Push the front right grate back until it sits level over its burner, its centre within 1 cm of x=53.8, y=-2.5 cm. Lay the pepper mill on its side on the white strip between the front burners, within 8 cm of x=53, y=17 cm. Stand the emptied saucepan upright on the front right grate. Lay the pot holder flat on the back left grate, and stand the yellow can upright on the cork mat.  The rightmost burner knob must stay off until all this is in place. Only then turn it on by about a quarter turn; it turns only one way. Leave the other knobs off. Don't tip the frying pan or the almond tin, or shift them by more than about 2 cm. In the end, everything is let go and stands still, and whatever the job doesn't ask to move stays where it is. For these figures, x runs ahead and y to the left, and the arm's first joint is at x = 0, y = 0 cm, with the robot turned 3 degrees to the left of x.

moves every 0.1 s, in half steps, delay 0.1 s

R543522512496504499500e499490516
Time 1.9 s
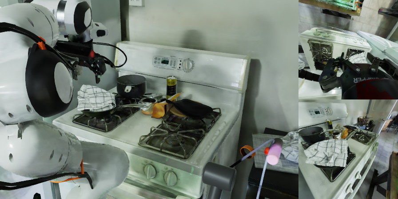C524 R444594498497597524405490528088e442549363

R648584527488516498500e497466558
R779668522474528497500e502440612
R747652517478522498500e501446606
R786700473469522502500e520436636
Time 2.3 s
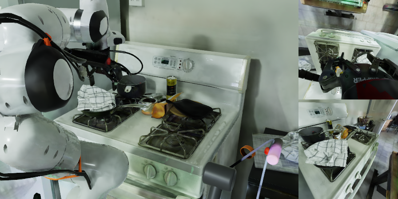C524 R465606499501598518407494537088e442546369

R686638473477514502500e520456599
R693656432475514502500e532462601
R654630426480510500500e532472581
R608590442486506499500e521484553
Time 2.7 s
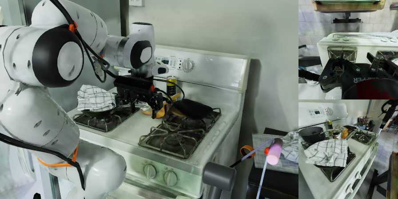C524 R498631493500600504412498547088e445538385

R557546468494502499500
R522510492
R508494499
R506492499
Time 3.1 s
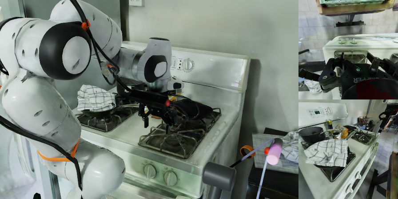C524 R508641487498600499414499550088e448537391

R506492499
R504492499
R502494498
hold
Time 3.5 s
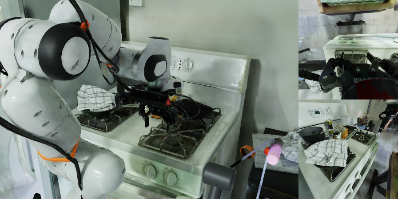C524 R509640487500600500413500549088e448537390

hold
R501502496
R501504496
R501504496
hold
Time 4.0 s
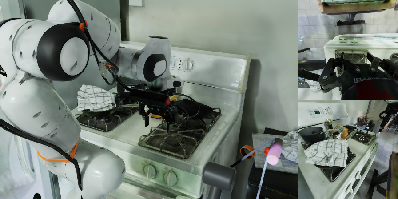C524 R509640487500600500413500549088e447537390

hold
hold
hold
R500524500500500500460
R500548500500500500460
